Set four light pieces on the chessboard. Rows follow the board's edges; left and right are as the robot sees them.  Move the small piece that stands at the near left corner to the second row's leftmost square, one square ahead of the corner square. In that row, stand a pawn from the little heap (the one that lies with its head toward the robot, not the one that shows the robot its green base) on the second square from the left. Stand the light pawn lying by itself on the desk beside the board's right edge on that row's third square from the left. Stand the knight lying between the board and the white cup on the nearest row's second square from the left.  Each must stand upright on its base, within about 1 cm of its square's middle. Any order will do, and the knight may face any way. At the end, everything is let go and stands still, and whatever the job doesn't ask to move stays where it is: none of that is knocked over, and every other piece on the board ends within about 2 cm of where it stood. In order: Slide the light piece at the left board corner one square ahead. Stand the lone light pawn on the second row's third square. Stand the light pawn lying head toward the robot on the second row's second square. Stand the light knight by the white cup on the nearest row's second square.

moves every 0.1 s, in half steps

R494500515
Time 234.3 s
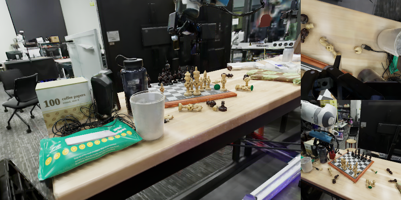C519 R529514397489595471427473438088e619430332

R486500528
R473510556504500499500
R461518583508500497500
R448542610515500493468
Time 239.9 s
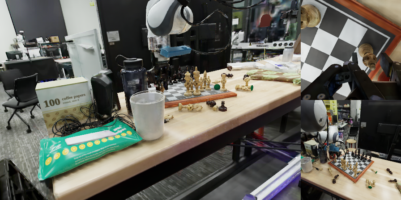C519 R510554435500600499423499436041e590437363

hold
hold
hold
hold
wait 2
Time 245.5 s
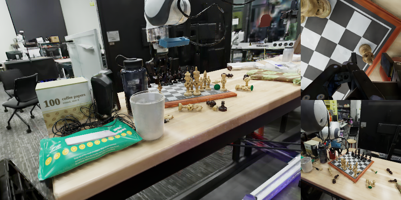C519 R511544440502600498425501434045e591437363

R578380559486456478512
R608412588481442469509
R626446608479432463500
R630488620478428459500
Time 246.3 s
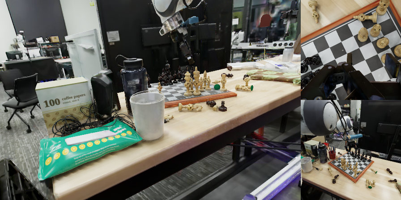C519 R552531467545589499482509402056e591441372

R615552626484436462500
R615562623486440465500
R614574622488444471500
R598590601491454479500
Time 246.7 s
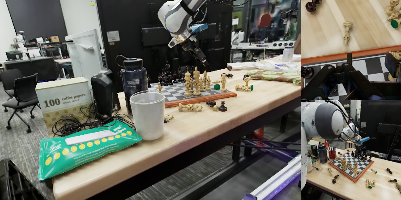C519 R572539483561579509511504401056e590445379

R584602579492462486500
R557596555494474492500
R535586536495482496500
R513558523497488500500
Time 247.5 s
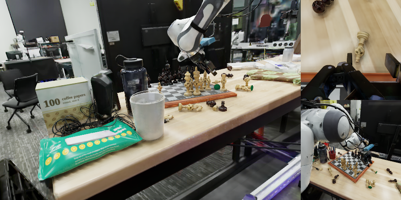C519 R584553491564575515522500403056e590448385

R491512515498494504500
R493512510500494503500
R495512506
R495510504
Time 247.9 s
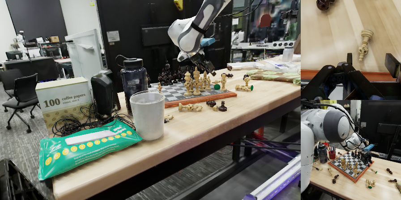C519 R583554492563576516525501403056e590449385

R497506500
hold
hold
hold
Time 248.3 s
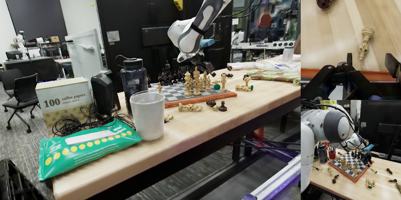C519 R583555492563576517525500403056e590449385

hold
hold
hold
R510510503498500501486
R520522507498498501486
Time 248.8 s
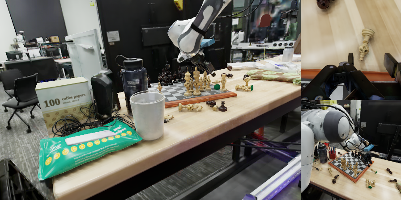C519 R584555492563576517525500403047e590449386

R533538510498498501489
R543552513
R543554510499498498500
R539548511
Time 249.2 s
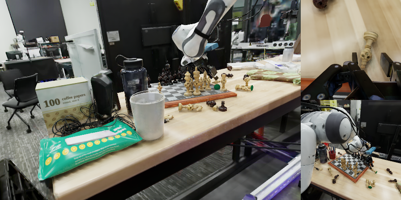C519 R589561494562577516526500403042e590451387

R530536510
R522526509
R515516506
R510508503
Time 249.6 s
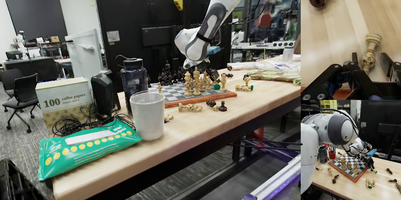C519 R592565495563576516526499403042e590452389

R507504502
R506504501
R506504501
R506504501
R506504501
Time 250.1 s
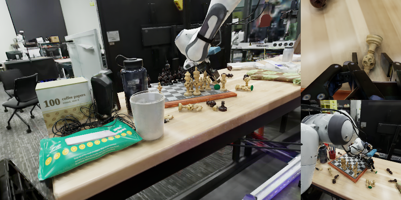C519 R592565495563576517527499404042e590452389

hold
hold
hold
R496500498
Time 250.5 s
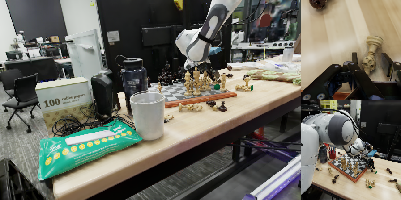C519 R593565495563576517527499404042e591452390

hold
hold
hold
hold
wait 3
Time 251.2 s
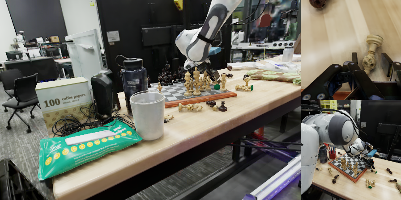C519 R592565495563576517527500404042e591452390

R500498500500498500460
R500498500500498500460
R499498498500500500462
R499498498500500500473
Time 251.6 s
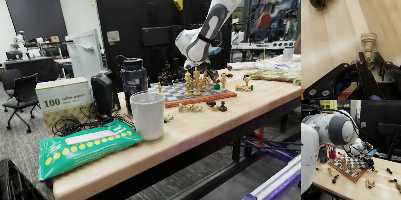C519 R592565495563576517527500404021e591452390

R499498498500500500480
R500498500500500500480
R496482498498498504480
R492464496498496507490
R465438487489486519490
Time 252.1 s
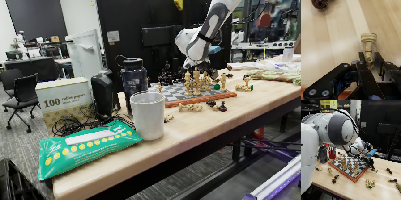C519 R591563495562577518528500404021e592451388

R442422477480474533490
R403418459463458551490
R379418444452444562490
R364430431443432567490
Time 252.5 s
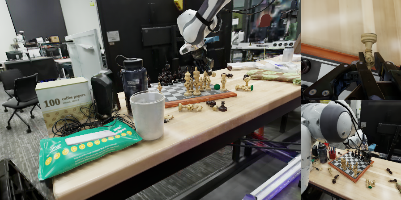C519 R576552490538592513547493412021e597444382

R356444424440424566490
R359462412435420563490
R358472404432418560490
R361478398429416559490
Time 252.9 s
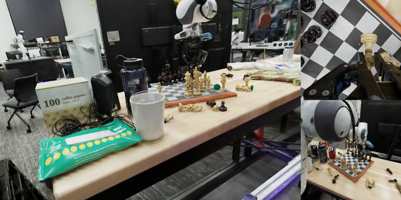C519 R556544475506599489580489441021e600442379

R363484394427416559490
R368494387421420558490
R374502382415424557490
R392516396421438551490
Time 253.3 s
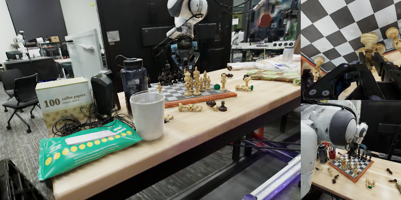C519 R539542454494587452598495479021e598447387

R407528412427448543490
R432536441444464533490
R448540462458474524490
R464532482472484516490
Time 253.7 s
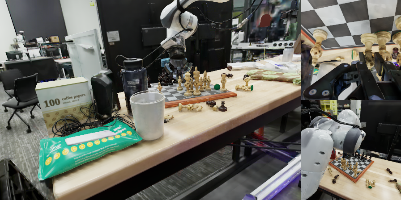C519 R531549443495571430600504497021e595458397

R472524494481490515490e500554546
R478508501489494511490e504540532
R485498504492496509490
R493496508494498505490
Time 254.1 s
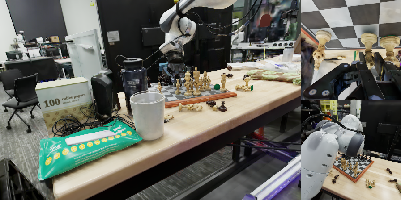C519 R529551442494568427600507499021e596462401

R493496508494498505490
R494498505495496504490
R492498503495496504490
R492500503495496504490
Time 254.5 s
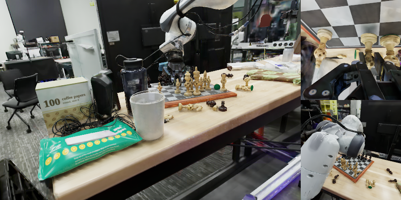C519 R528550442494567426600508499021e596463401

R495502504
R498502504
hold
hold
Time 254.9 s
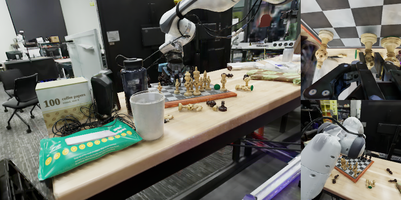C519 R528551443494566425600509500021e596465403

hold
hold
hold
hold
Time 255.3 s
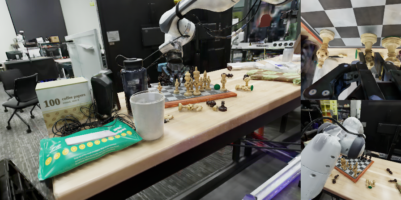C519 R528551443494566425600510500021e595465403

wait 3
R502500503
R503500508
R502504506
R502510506
R501510504
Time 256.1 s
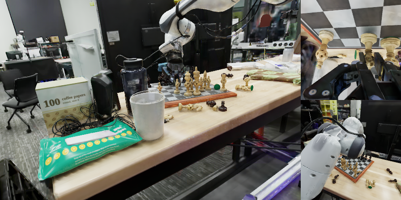C519 R528551443494566425600509501021e595465403

R500510503e506508508
R498508501500502500515e510510510
R496508501500502500515
R494506502498504501515
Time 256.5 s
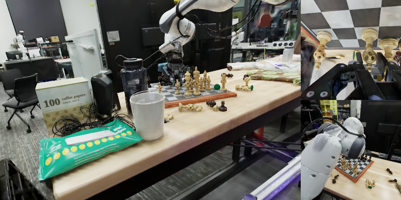C519 R529551443495567426600509502032e596465403

R494506502498504501507
R496492511
R499476521
R515446536507510500500
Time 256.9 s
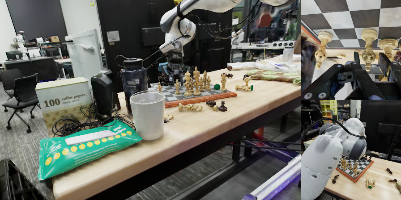C519 R529550445494567426600510500036e598465404

R533422546513512497500e535468486
R577410547528526496540e564410438
R616404542541536494540
R654422526556548487540
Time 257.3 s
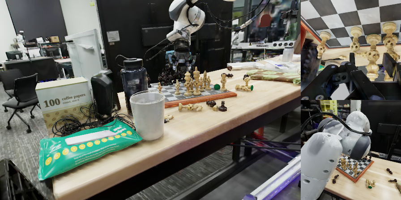C519 R538539456485576437599511489054e604457398

R677442500563556484534
R686472473566560477525
R696496453565564473515
R699524438560566469505
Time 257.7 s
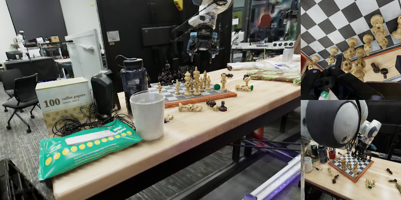C519 R563533461479593470593510464084e611437372

R700542432556568467500
R695554439550570467500
R688558446547572466500
R667562455540564470500
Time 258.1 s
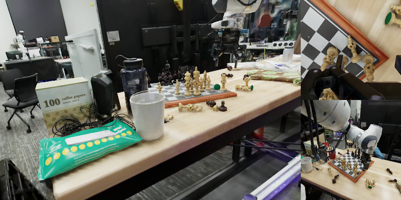C519 R590541456489599498577507437083e608430349

R646566461531556471500
R604562471521540479500
R571558481516528485500
R539536488511516491500
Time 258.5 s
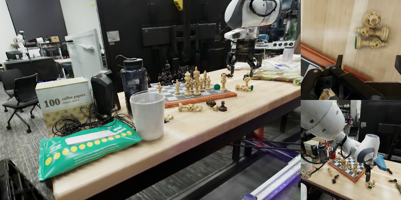C519 R604551453500600509565507424083e606430344

R521518494506510495500
R513504497505508496500
R510500500506506498500
R510500500504504499500
